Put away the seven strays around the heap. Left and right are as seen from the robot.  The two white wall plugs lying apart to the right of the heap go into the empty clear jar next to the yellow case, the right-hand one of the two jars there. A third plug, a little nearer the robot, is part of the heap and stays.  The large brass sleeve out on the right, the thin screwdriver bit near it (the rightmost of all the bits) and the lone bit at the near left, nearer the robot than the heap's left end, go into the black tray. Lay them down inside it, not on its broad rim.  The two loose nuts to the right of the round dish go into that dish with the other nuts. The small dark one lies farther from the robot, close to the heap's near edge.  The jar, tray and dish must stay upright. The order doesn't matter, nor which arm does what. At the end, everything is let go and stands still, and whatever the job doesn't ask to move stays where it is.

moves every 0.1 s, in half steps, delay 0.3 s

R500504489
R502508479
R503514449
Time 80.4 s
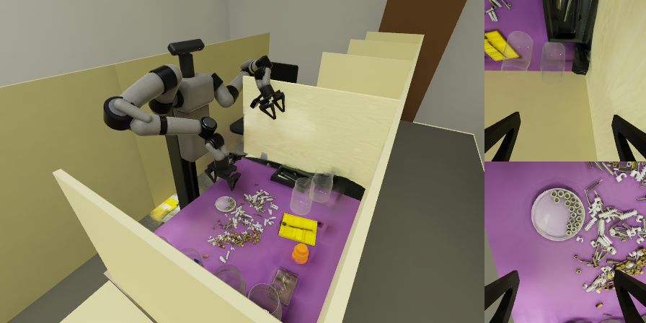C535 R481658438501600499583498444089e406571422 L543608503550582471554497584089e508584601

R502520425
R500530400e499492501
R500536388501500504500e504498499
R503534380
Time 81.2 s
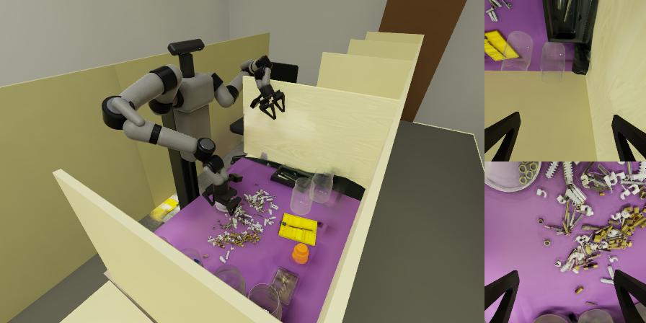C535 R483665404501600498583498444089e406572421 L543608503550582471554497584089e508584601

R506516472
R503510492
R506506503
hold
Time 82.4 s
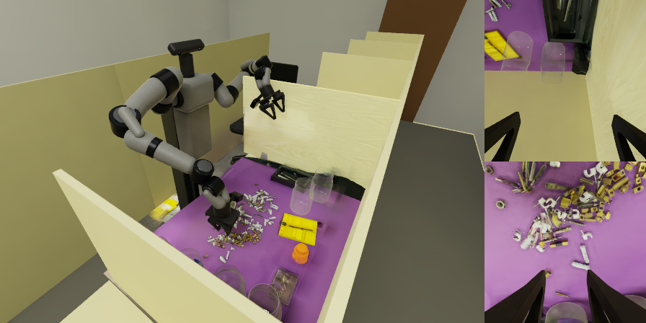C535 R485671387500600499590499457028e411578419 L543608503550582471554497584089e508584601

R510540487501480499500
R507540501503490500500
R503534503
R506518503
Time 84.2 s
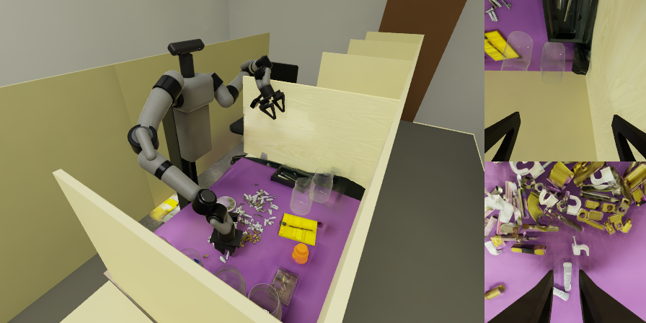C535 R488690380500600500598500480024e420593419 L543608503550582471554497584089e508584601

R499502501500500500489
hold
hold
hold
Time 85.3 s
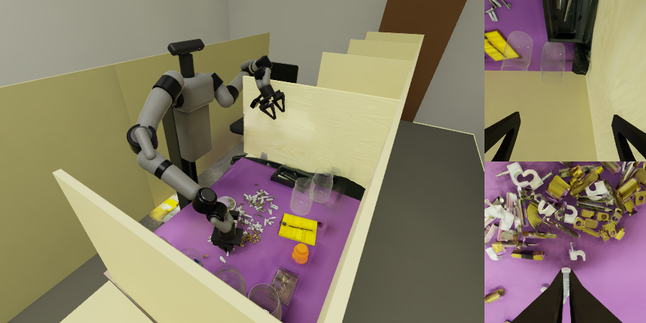C535 R488686382501600501598499481005e419591419 L543608503550582471554497584089e508584601

R494496503
R496502504
R497502503
R497502503
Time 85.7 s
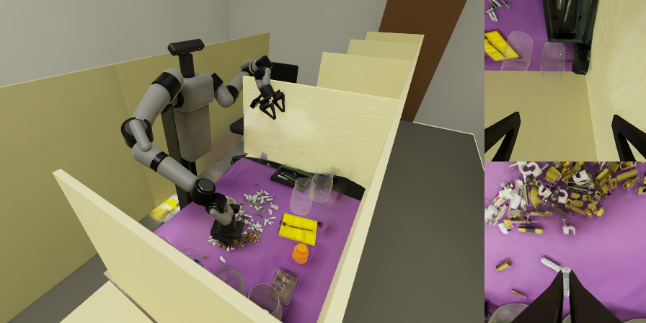C535 R489679380502600499598497481005e417587419 L543608503550582471554497584089e508584601

R497502503
R497502503
hold
hold
hold
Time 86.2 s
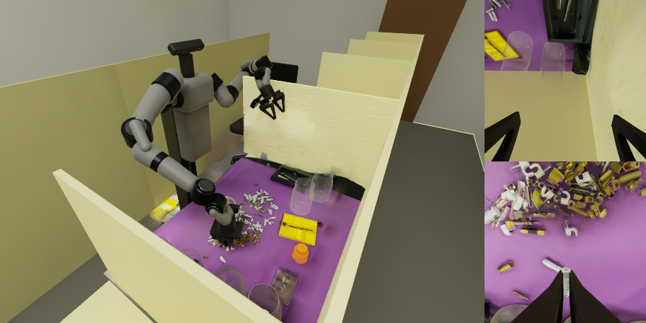C535 R489679381502600499598498480005e417587419 L543608503550582471554497584089e508584601

R507490507
R515478513500500497496
R539454534499498493496
R560430544496498490496
R586420562496498487496
R595424572496498487496
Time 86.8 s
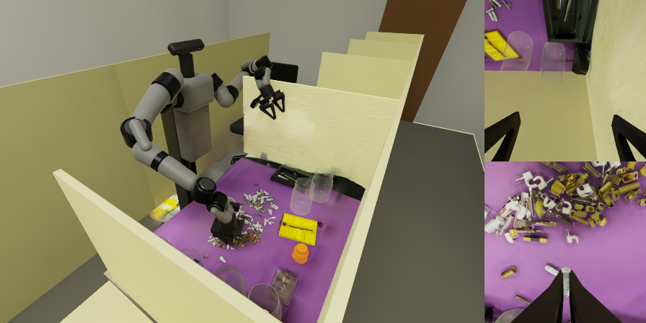C535 R491677385502600500598498480005e417585419 L543608503550582471554497584089e508584601

R600432582496498490496
R608436593497496489496
R612434594499496487496
R608434590496496487496
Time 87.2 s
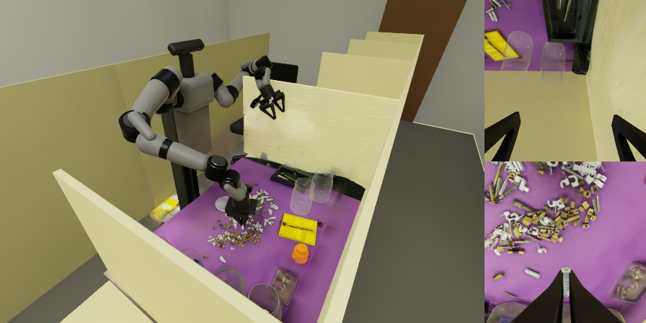C535 R507662396509600496597490479005e419581419 L543608503550582471554497584089e508584601

R608440590496496487496
R611444596496496487496
R612456600496496487496
R614464601496496487496
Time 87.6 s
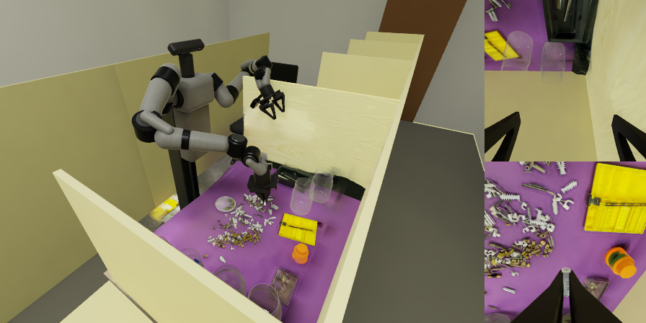C535 R527650414517598495596483479005e431581421 L543608503550582471554497584089e508584601

R608480599497496489496
R604486597497496489496
R583498579497498491496
R566504559497498491496
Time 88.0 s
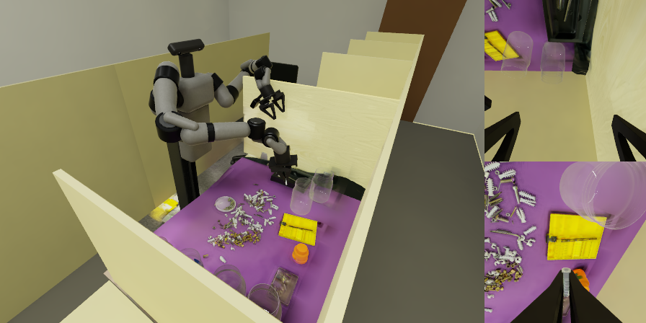C535 R549644433524597493595475481005e446584426 L543608503550582471554497584089e508584601

R541516527
R524526504
R510520496
R504512499
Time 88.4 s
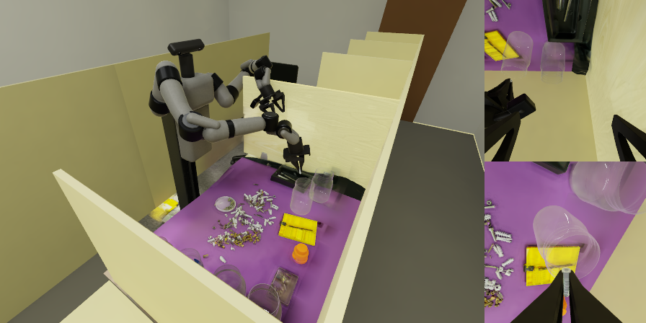C535 R562644446529595492594470483005e458587432 L543608503550582471554497584089e508584601

R504500501
R507496501
R506496500
R507496501
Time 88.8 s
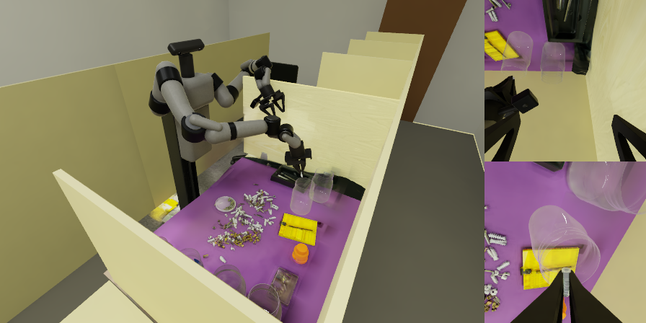C535 R562647444528596492594471482005e460589434 L543608503550582471554497584089e508584601

R504498501
hold
hold
hold
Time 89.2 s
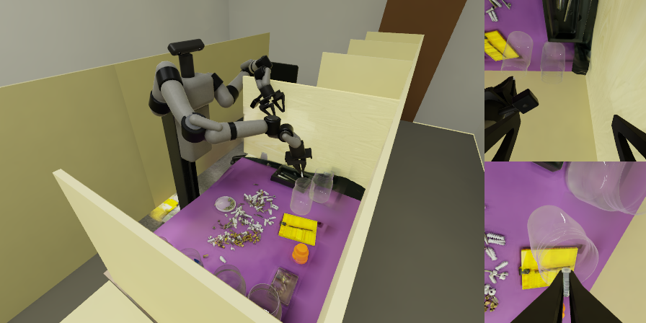C535 R563647444529595491594470483005e460589434 L543608503550582471554497584089e508584601

R504504490
R506510480
R509522472
R513532470
R514544483
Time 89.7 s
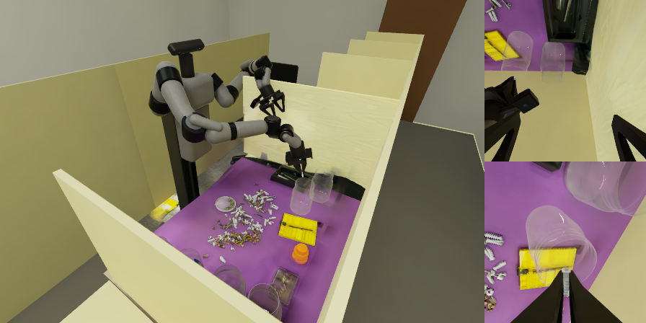C535 R563648443529595491594470484005e460589434 L543608503550582471554497584089e508584601

R513548496
R513542504
R513536502
R510526499
